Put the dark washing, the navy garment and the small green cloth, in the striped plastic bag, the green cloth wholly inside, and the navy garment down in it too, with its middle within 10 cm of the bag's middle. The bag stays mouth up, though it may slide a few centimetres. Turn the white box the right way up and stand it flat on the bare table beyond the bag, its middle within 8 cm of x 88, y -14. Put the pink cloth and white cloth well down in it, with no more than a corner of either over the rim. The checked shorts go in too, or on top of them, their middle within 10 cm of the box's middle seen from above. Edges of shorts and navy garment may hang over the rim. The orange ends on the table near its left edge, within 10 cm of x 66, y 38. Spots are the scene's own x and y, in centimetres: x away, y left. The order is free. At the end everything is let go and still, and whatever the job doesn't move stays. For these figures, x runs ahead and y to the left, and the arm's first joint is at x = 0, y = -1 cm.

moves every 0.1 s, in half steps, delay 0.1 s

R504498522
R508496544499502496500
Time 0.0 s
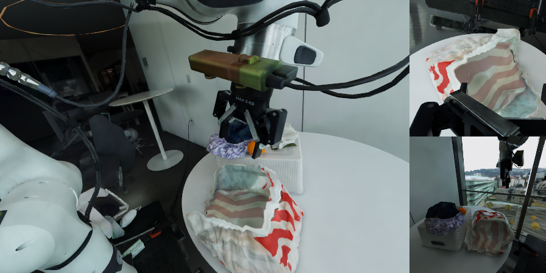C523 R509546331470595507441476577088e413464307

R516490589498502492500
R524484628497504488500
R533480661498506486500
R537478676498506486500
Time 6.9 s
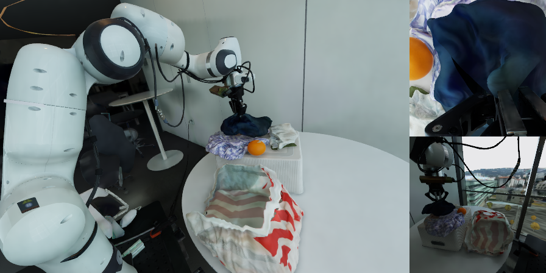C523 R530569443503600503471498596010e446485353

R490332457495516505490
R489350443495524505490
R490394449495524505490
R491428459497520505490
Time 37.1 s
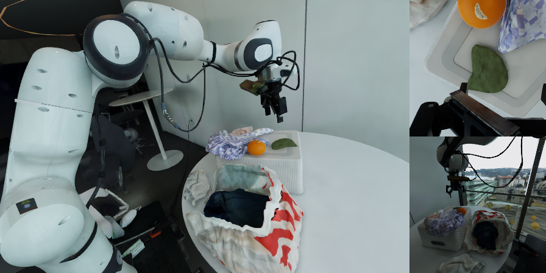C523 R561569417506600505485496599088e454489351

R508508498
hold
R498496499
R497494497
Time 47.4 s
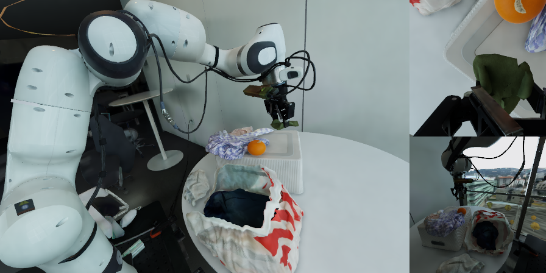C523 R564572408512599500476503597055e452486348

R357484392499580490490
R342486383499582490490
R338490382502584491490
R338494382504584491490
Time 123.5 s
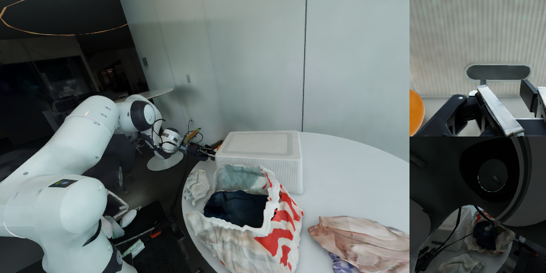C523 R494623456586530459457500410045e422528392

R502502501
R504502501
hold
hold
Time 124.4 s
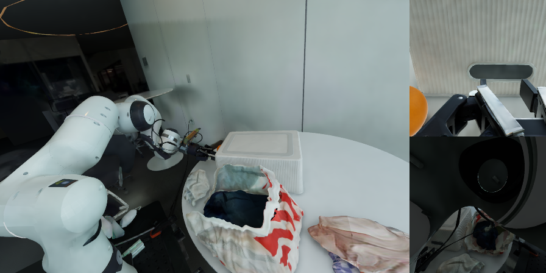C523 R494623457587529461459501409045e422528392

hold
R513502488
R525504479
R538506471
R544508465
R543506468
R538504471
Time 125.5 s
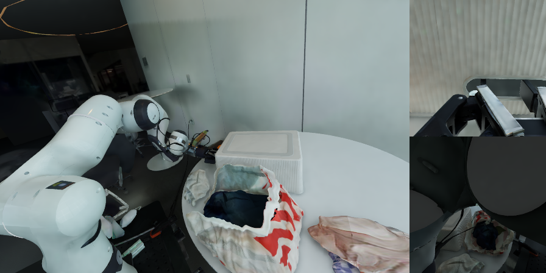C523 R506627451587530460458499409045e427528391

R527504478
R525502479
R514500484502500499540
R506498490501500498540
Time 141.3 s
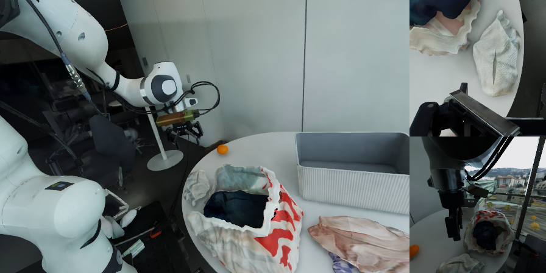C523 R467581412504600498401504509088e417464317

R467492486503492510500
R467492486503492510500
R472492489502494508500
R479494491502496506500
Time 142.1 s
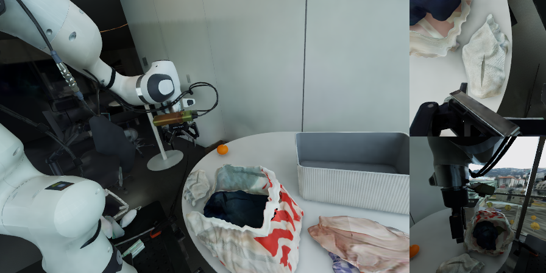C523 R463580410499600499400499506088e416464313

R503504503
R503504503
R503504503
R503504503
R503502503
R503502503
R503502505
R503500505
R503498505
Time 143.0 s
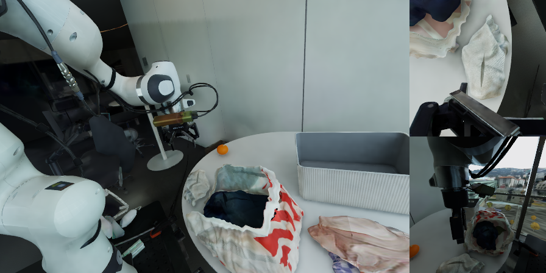C523 R463581410499600499400499505088e416464313

R503498505
R503498503
hold
hold
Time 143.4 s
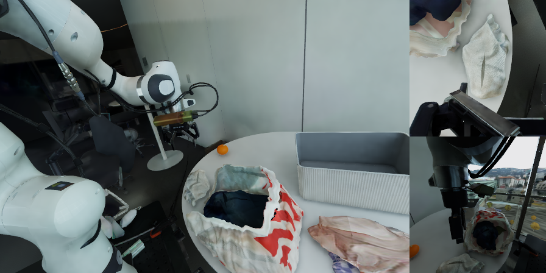C523 R463581410499600499400499505088e416464314

hold
hold
R502520506502502499460
R501542512501502498460
R504586522501502498460
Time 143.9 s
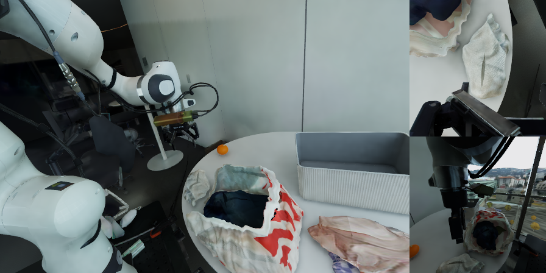C523 R463581411499600499400499506080e416464315

R502626531501502498466
R502658537499502498476
R503674541499502498487
R505678540
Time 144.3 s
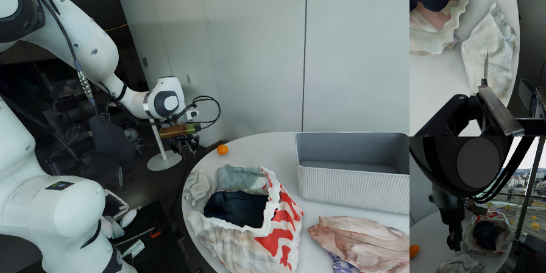C523 R463597415500600500400500508041e419466327

R508676539
R511650532501498498500
R512626528
R513600519
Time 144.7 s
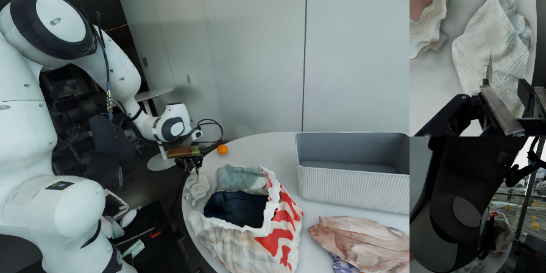C523 R463622419500600499400500509040e423473348

R514580513
R514562507
R512552505
R511540501
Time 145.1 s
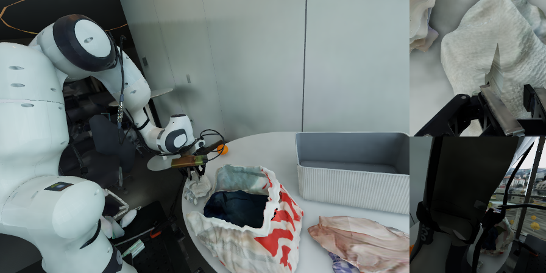C523 R463633422500600500400500509040e426479358

R510534497
R507530494500498500460
R507528494500498500460
R504526493500498500464
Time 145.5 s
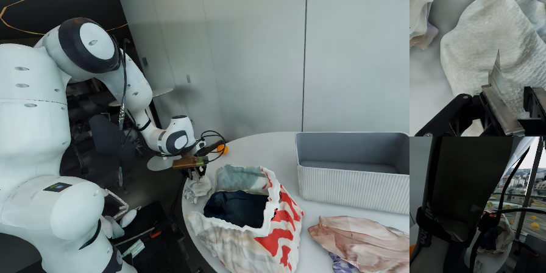C523 R464634422500600501400500510031e426480359

R504524491499496498475
R505512497499498498485
R505508497499498498487
R505508497499498498487
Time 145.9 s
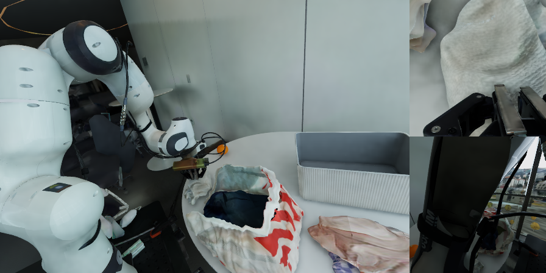C523 R463636422500600500400500509013e427481360

R505508497499498498487
R505508497
R505508495
R505508495
R505508495
R505508495
R505508495
R505508495
R505508495
R505508495
R505508495
R505508495
R505508495
R505484495
R505462495
R505410495
R504360493
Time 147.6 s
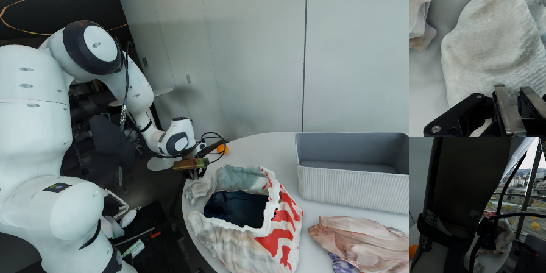C523 R464636422500600501400500509013e427480359

R506312492
R504282493
R514274490
R524278487
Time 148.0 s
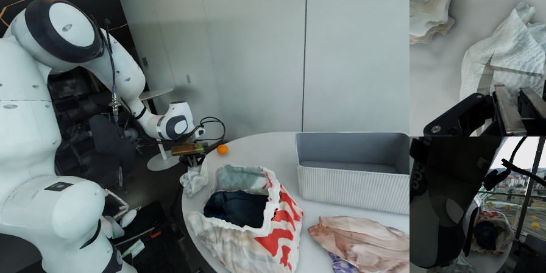C523 R466615425500600501400500507013e424473348

R532298487
R538316488
R534358487
R529394484
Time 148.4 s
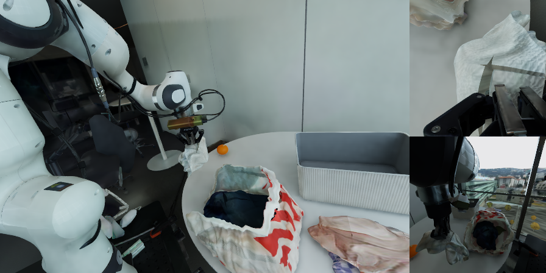C523 R470588427500600502400499507013e420467333

R520436480495502497490
R512462476495502497490
R510476475495502497490
R507478473495502497490
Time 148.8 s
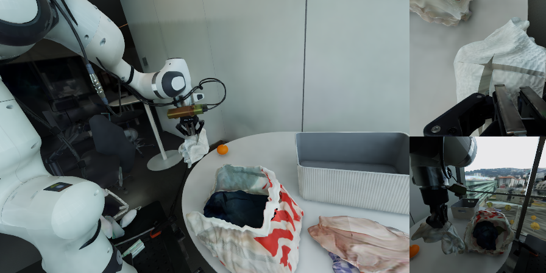C523 R472580428499600503400499508013e420466330

R508478475495502497490
R508478475495502497490
R506478478
R502482485
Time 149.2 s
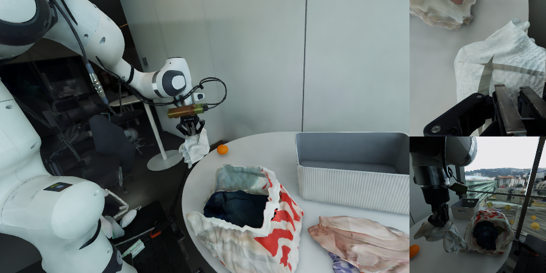C523 R473579426500600501400500508013e420466329

R498488492
R495496497
R494504500
R494508500
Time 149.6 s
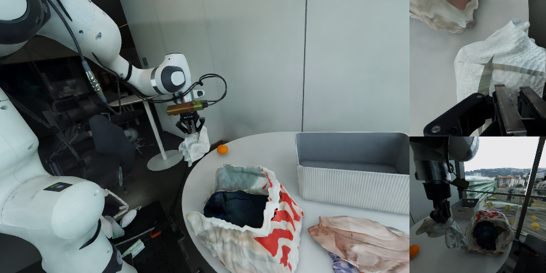C523 R474576425501600501400501509013e419465327

R494508500
R498506501
hold
R503502503
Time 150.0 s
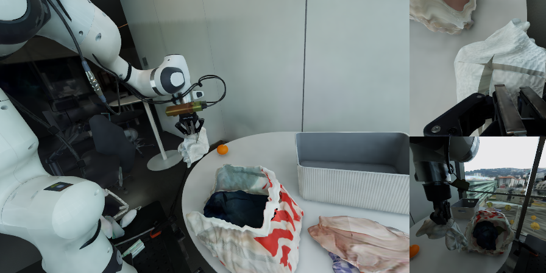C523 R473577424500600500400500509013e419465327

R503500503
R503500503
R503500503
R503500503
R501500504
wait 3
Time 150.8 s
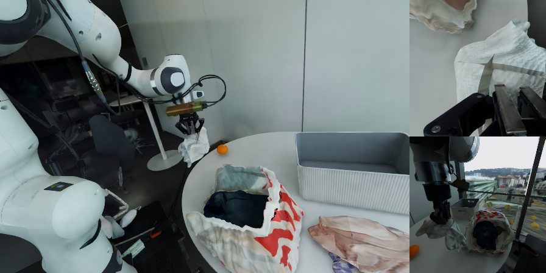C523 R473577424500600501400500509013e419465327

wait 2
R522494498500508500490
R545486496500516500490
R590470494500534500490
R628454492500548500490
R658448488500558500490
R672448485499564502490
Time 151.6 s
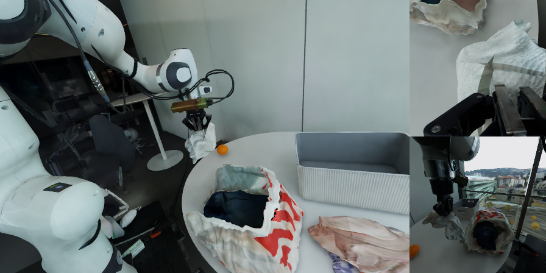C523 R486573423503600503403502525013e421466328

R676454484501568502490
R674460486503570503490
R672468485507570504490
R672474485509570504490
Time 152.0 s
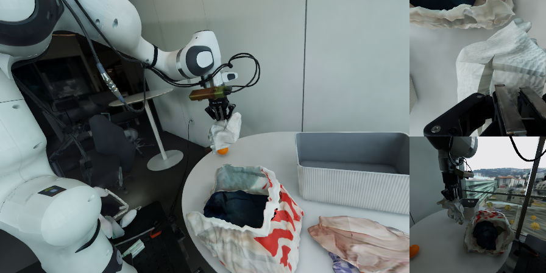C523 R512565418507600504417503555013e426468332

R672480478511570501490
R674486476512570499490
R675492473516570498490
R679496472517568495490
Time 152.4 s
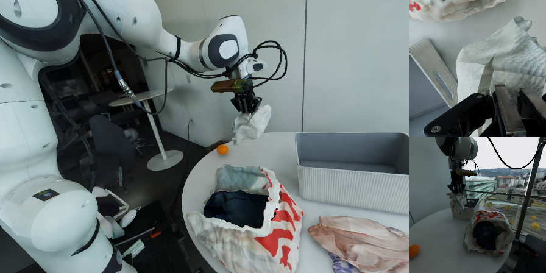C523 R538560411512599507441501581013e434472338

R682502469520568490490
R684504469522568488490
R686508468522568488490
R686508466522566488490
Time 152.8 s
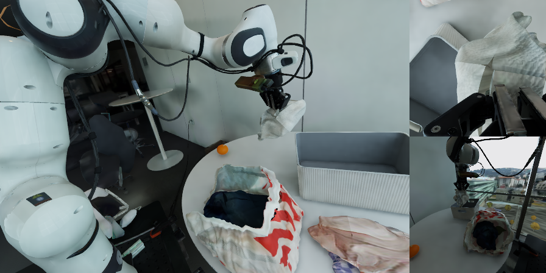C523 R564559403522597511473495596013e443477343

R688508466522566488490
R690510467524566487490
R692516467523568486490
R694524466521568486490
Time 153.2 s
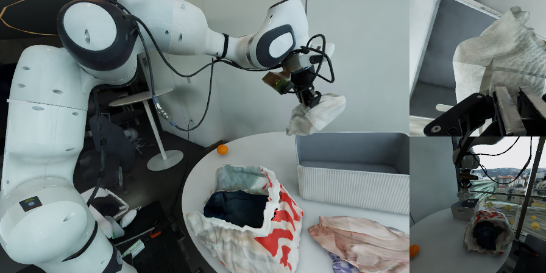C523 R589558394533594511506486599013e454487348

R660562480516554490490
R626600493513542494490
R575630509508526500490
R540642518505514503490
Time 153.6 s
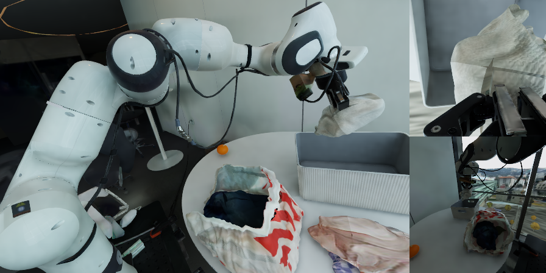C523 R610564388542591507532479593013e466501351

R516640522503506503490
R504634522503504505490
R497632519503502505490
R494634516504502507490
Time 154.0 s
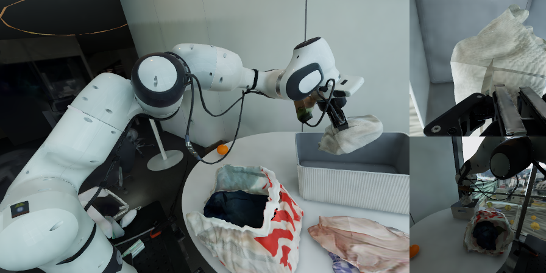C523 R612583389542591503535481592013e471511354

R500626508504502507490
R509616502506502507490
R520602497508502506490
R530590496509502504490
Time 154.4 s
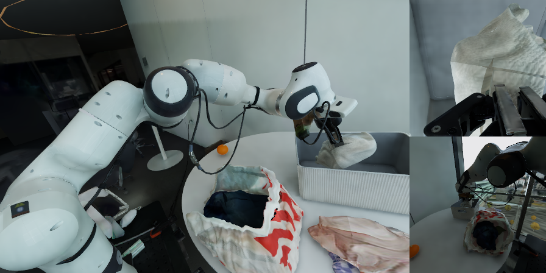C523 R612600390541591501536484592013e473518356

R538584494509502504490
R540582493509502504490
R538578496509502504490
R533574499509502504490
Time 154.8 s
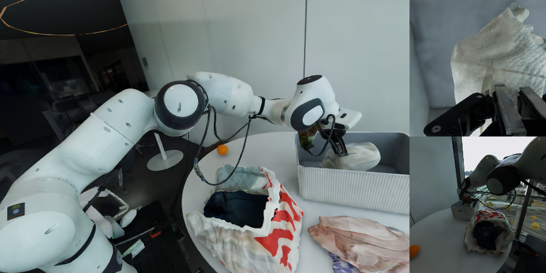C523 R616609388541591500536484592013e477526355

R524556504510502506490
R514540507510502506490
R506528507510500508540
R502522506510500508540
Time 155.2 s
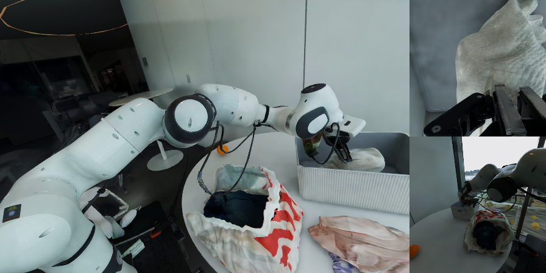C523 R619614387542591500536484592013e480533353

R497522505511502510540
R496524501511502510540
R498522501508500508540
R500514500505500505540
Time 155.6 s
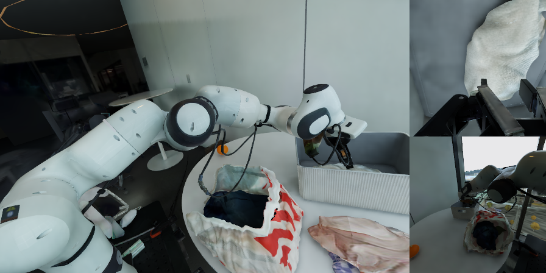C523 R619616388540592502537481591049e480535352

R499508502502498501535
R497502505500498500525
R497498505498498501515
R497496503498498501506
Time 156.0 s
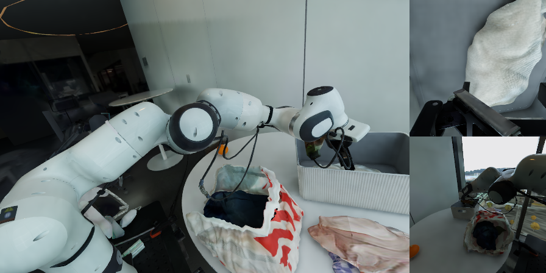C523 R619618388539592504537480591085e481537350

hold
hold
hold
hold
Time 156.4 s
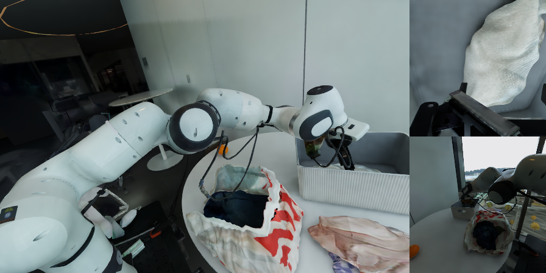C523 R619617388539592504537480591088e481537350

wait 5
R499500496
R499500496
hold
hold
hold
hold
R500478500
R500456500
R498412499
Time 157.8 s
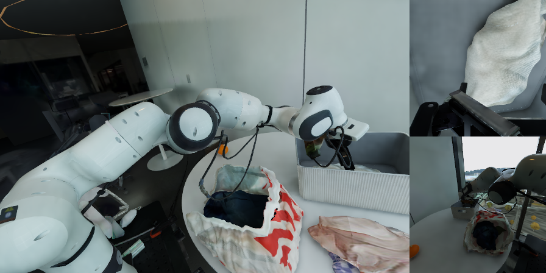C523 R619617388539592504537481591088e481536351

R494376500
R482346495501500504500
R469332492502500508500
R452334476503498512500
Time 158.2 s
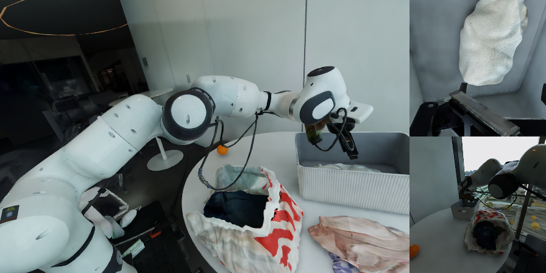C523 R620599388540592504537480591088e480528350

R440340462502498514500
R426372427498496517500
R417398398497494521500
R411444371496492524500
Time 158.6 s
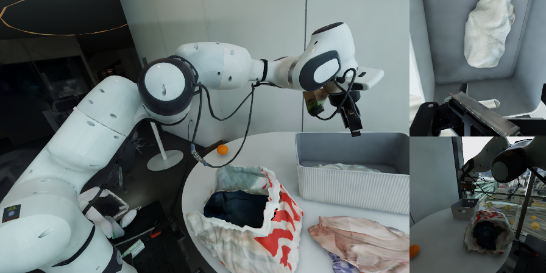C523 R614575382534594506538481591088e475511348

R409478355494490524500
R409504346494488522500
R411514346494488522500
R411516348496488522500
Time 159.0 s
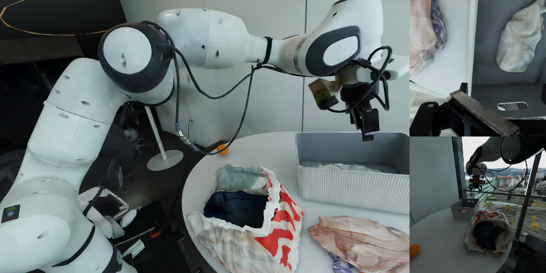C523 R603571360523597504537488592088e469497342

R414512349496488522500
R418508350495488520500
R422504349495488520500
R429502362495490518500
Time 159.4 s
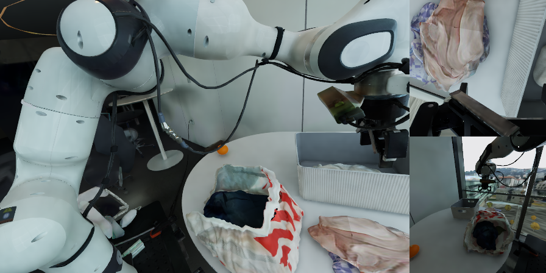C523 R591574336510599503534494594088e465490335

R436500372494490516500
R454498405495490512500
R467496432496492507500
R486494464497494503500
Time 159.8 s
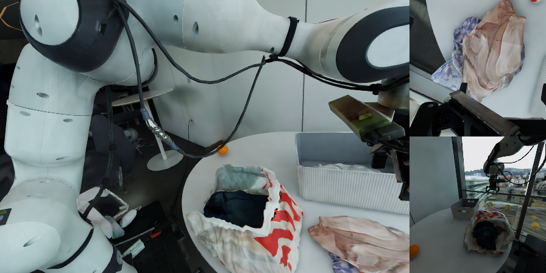C523 R581576317501600501531498595088e463486329

R498492484
R504490493
R507488496
R507488496
